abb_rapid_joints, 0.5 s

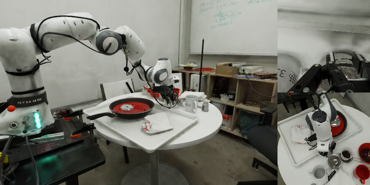R joints -10 73 15 -63 -18 151 -9, 812 25 40, 28 8 -96, -28 96 0, 36. Camera 32 -776 450, 52 81 -28, 84 -55 -3
MoveAbsJ [-9.7,73.2,15.3,-63.2,-17.7,151.1,-8.8], vmax, fine, tool0;
g_MoveTo 36.3;

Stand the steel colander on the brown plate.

MoveAbsJ [-12.8,62.0,16.9,-75.5,-17.7,151.8,-8.0], vmax, fine, tool0;
g_MoveTo 0.0;
